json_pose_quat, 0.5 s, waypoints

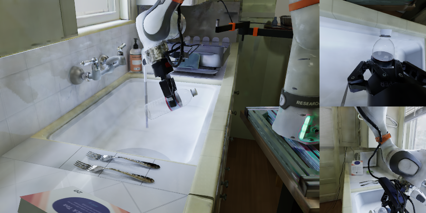R 386 -141 23, -33 30 -90, 25 94 22, 61. Camera 454 791 409, -1 -92 -39, -100 1 0
{"arm": {"position": [0.386, -0.141, 0.023], "rotation": [0.183, -0.102, -0.969, -0.134], "gripper": 0.061}}

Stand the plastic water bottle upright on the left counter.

{"arm": {"position": [0.411, 0.065, 0.111], "rotation": [0.360, -0.249, -0.862, -0.255], "gripper": 0.021}}
